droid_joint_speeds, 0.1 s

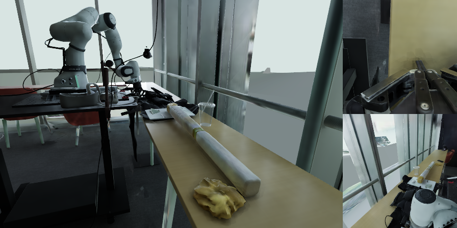R joints 63 58 -14 -112 38 171 103, 421 377 18, 13 0 -99, 99 10 13, 0. Camera 258 -1316 372, 25 93 -28, 96 -26 0

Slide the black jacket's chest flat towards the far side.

[-0.01, 0.01, -0.01, 0.03, 0.00, -0.03, 0.01, 1.00]
